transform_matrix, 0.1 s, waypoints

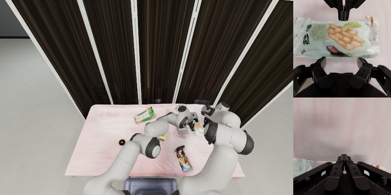R 572 -529 55, 0 18 -98, -100 -6 -1, 1. L 569 -405 54, 1 -48 -88, -100 -6 2, 72. Camera -67 40 1153, 68 0 -73, 0 -100 0
right matrix: 0.058 -0.998 -0.004 0.572 -0.983 -0.058 0.176 -0.529 -0.176 -0.007 -0.984 0.055; gripper: 0.001
left matrix: 0.062 -0.998 0.014 0.569 -0.877 -0.061 -0.476 -0.405 0.476 0.017 -0.879 0.054; gripper: 0.072

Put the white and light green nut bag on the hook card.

right matrix: 0.064 -0.998 -0.007 0.572 -0.979 -0.064 0.191 -0.471 -0.191 -0.005 -0.982 0.056; gripper: 0.000
left matrix: 0.057 -0.998 0.030 0.568 -0.872 -0.064 -0.485 -0.360 0.486 0.001 -0.874 0.055
